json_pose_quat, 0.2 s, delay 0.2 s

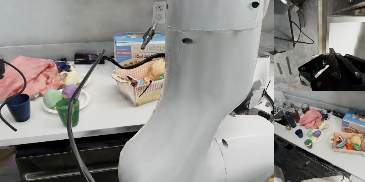R 327 -270 161, 8 -10 -99, 100 6 8, 0. Camera -262 130 727, 86 -10 -49, -12 -99 0
{"arm": {"position": [0.327, -0.270, 0.161], "rotation": [0.063, 0.684, 0.727, -0.007], "gripper": 0.000}}

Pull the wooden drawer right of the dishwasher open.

{"arm": {"position": [0.307, -0.272, 0.159], "rotation": [0.060, 0.687, 0.724, -0.015], "gripper": 0.001}}
